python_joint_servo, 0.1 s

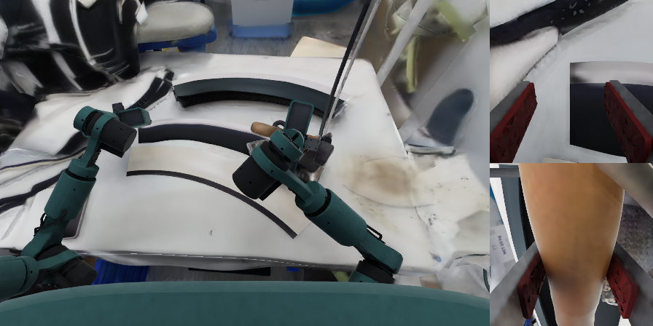R joints 134 -123 40 79 -33 -113 -30, 535 -121 133, 63 -24 -74, -70 25 -67, 33. L joints -111 -92 122 -107 23 92 -42, 653 367 63, 63 18 -75, 28 -96 0, 40. Base. Head 0 58. Camera 163 0 607, 53 2 -85, 0 -100 -2
right.servo_j([2.336, -2.151, 0.704, 1.370, -0.575, -1.969, -0.516])
right.gripper.move(0.033)
left.servo_j([-1.945, -1.598, 2.127, -1.870, 0.403, 1.610, -0.737])
left.gripper.move(0.040)
base.move(0.000, 0.000, 0.000)
head.move(0.000, 1.014)

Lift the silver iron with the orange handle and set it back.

right.servo_j([2.383, -2.192, 0.723, 1.218, -0.556, -1.899, -0.439])
right.gripper.move(0.000)
base.move(0.000, 0.000, 0.002)
head.move(0.000, 1.012)
